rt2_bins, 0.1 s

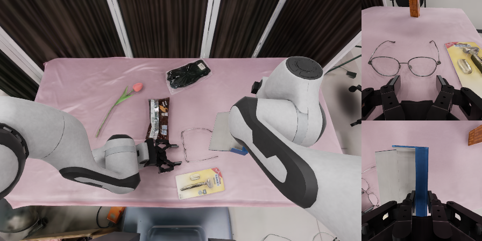R 460 -235 223, -1 0 -100, -22 -98 0, 19. L 406 7 23, 23 -85 -47, -97 -25 -2, 60. Camera 197 -8 866, 40 1 -92, 6 -100 2

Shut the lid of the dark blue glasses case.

0 126 137 127 128 128 129 255 127 133 134 128 128 128 76
